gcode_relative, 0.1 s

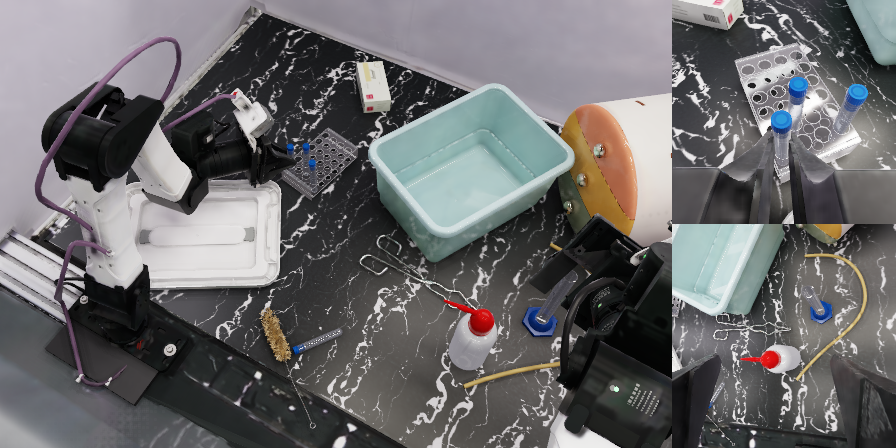R 237 -270 330, 84 16 -53, -2 -95 -31, 89. L 392 248 59, 81 -57 -18, -57 -82 2, 11. Camera -191 -185 975, 46 27 -85, 50 -87 0

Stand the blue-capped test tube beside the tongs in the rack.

T2 G91 G1 X-0.3 Y-0.4 Z0.0 A0.0 B0.0 C0.0 S0.0
